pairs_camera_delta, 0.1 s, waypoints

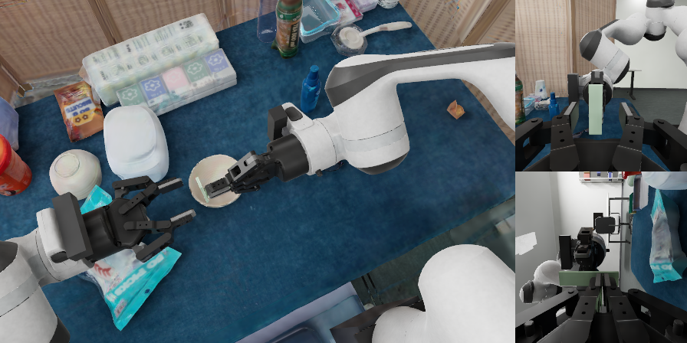R -67 28 673, -91 39 -16, 0 38 92, 2. L -125 46 633, 91 -38 16, 41 84 -35, 47. Camera 836, 0 -38 -92

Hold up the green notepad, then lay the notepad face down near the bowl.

R: position x=+0 y=+0 z=+0 rotation rx=+0.1 ry=+0.2 rz=+0.1 grip=-2 | L: position x=+20 y=-13 z=+3 rotation rx=+0.1 ry=-0.6 rz=-0.6 grip=+1
